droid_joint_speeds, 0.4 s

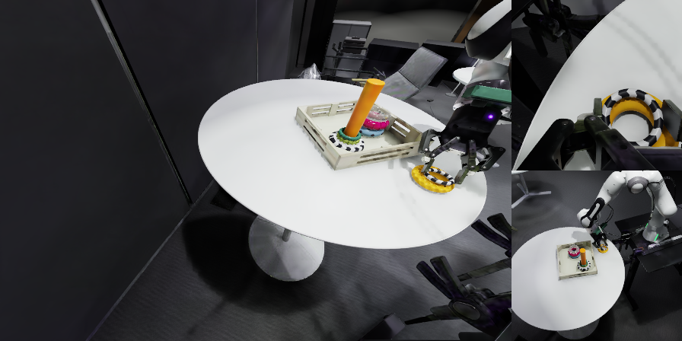R joints -9 36 -11 -119 36 111 15, 415 -41 36, -36 61 -71, 87 50 -1, 61. Camera 344 496 350, 62 -30 -72, -42 -91 1

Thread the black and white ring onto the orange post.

[0.01, -0.01, -0.01, -0.01, 0.00, 0.01, 0.01, 0.80]
